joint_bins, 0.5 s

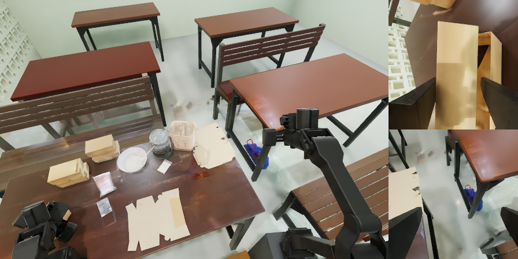R joints -1 70 74 -44 0 0, 354 -407 275, 76 -1 -65, -2 -100 -1, 86. L joints 19 23 18 -41 -21 52, 157 518 91, 51 55 -66, -20 -68 -71, 46. Camera -111 -55 854, 67 -2 -75, -6 -100 -3

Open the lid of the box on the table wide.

128 128 128 128 128 128 255 130 128 128 128 129 130 108
